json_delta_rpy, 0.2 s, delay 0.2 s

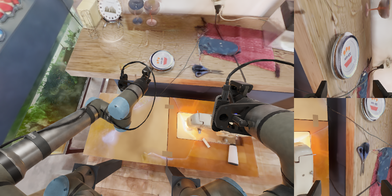R 405 -332 435, 58 -1 -82, 82 0 58, 87. L 594 -56 280, 84 -29 -47, 44 -15 88, 69. Camera 235 -103 843, 36 8 -93, 10 -99 -5

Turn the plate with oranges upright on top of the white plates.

{"left": {"position": {"x": -2.7, "y": 0.2, "z": 2.0}, "rotation": {"roll": 0.1, "pitch": -0.1, "yaw": 0.0}, "grip": 1.00}}
